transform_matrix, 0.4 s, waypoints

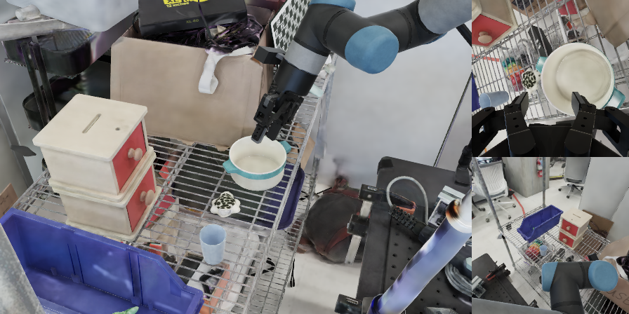R 581 -152 127, 29 40 -87, -25 -85 -47, 55. Camera 370 570 741, 27 -69 -67, -93 -36 0
matrix: 0.925 -0.251 0.285 0.581 -0.352 -0.848 0.396 -0.152 0.143 -0.467 -0.873 0.127; gripper: 0.055

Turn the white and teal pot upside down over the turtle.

matrix: 0.758 0.418 0.500 0.541 0.110 -0.838 0.534 -0.219 0.643 -0.350 -0.682 0.103
